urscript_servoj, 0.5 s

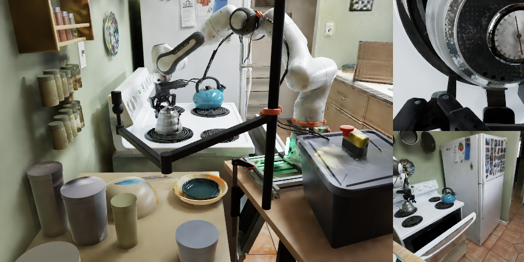R joints 28 43 18 -84 -15 126 32, 531 475 84, -2 -2 -100, -30 96 -2, 63. Camera -999 714 559, 90 -24 -35, -26 -97 0
servoj([0.4915, 0.7546, 0.3066, -1.4693, -0.2612, 2.1914, 0.5626])
rq_move(71)

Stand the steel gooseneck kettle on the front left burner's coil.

servoj([0.4906, 0.7578, 0.3065, -1.4732, -0.2622, 2.2250, 0.5670])
rq_move(250)
